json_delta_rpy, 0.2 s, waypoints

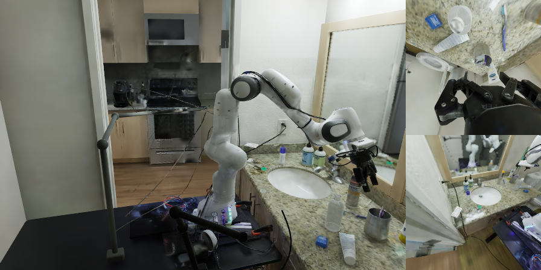R 507 -358 210, 19 -43 -88, 90 43 -2, 89. Camera -408 -1120 744, 25 92 -30, 97 -26 0

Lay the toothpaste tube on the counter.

{"arm": {"position": {"x": 14.5, "y": -12.2, "z": -12.5}, "rotation": {"roll": -1.4, "pitch": -1.5, "yaw": -1.5}}}
